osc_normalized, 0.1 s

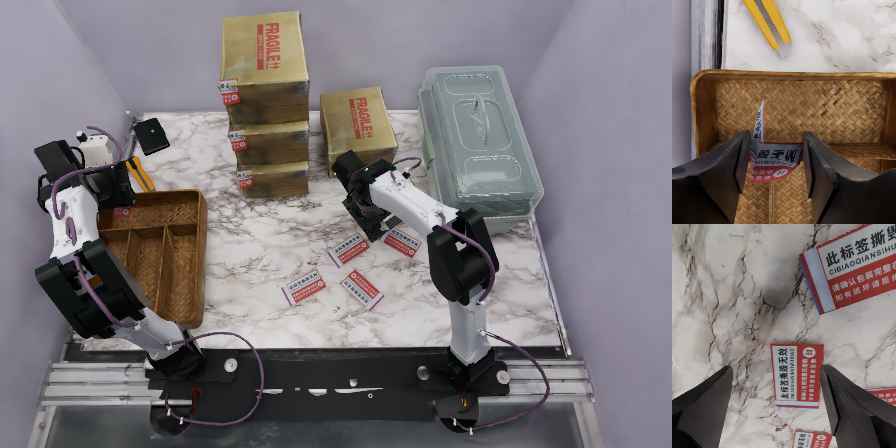R 345 -81 60, 24 -21 -95, -80 -60 -7, 69. L 355 501 139, 66 7 -75, 15 -99 4, 41. Camera -133 -19 982, 46 1 -89, 4 -100 1

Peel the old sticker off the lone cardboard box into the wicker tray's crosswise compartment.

[0.000, 0.000, 0.000, 0.002, 0.003, 0.002, -0.71, 0.000, 0.000, 0.000, -0.001, 0.005, 0.001, 0.28]
